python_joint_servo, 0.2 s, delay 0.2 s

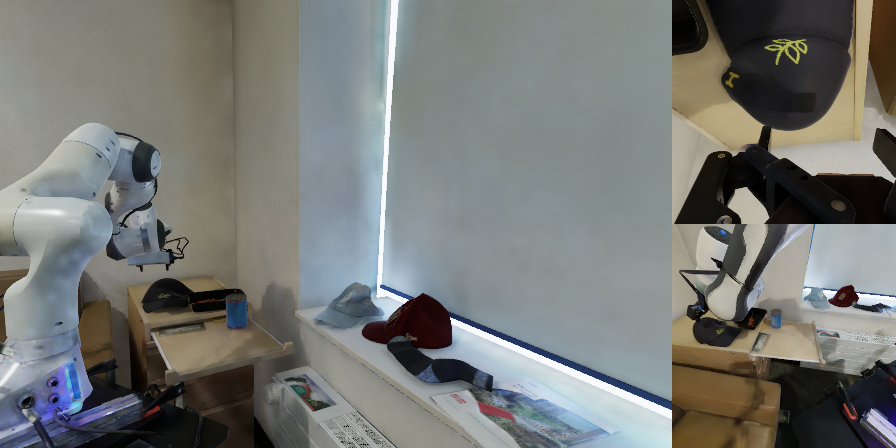R joints 27 51 9 -91 -25 180 11, 658 506 142, 46 41 -79, -67 74 0, 85. Camera -405 -812 516, 89 44 -11, 45 -89 2
arm.servo_j([0.474, 0.889, 0.157, -1.596, -0.429, 3.148, 0.199])
arm.gripper.move(0.085)

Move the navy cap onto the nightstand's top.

arm.servo_j([0.472, 0.901, 0.159, -1.583, -0.430, 3.148, 0.197])
arm.gripper.move(0.086)
